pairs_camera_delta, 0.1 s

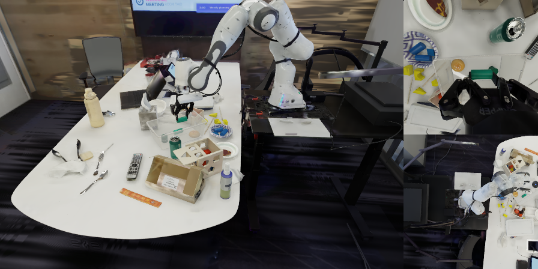R -115 -95 1375, -6 84 54, -88 21 -43, 60. Camera 838, 0 -84 -55

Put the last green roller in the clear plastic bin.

position x=-38 y=+69 z=+41 rotation rx=-0.4 ry=-2.2 rz=-3.2 grip=-40
